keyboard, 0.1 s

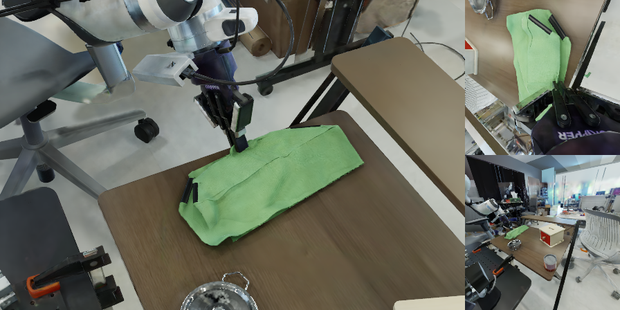R 9 736 710, 31 87 -39, -56 50 66, 9. Camera 762, 0 73 68, 100 0 0

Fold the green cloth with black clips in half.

> x9
